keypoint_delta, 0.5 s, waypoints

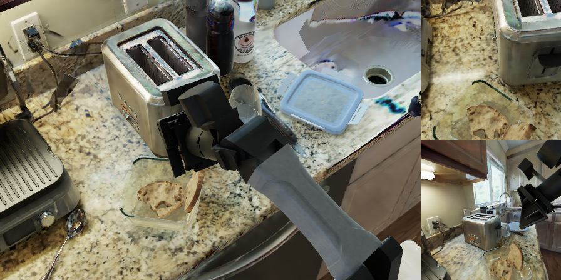R -40 791 612, -42 65 64, 87 7 50, 60. Camera 1025, 0 77 64, 100 0 0

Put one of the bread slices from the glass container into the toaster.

R462548467570510549557527468
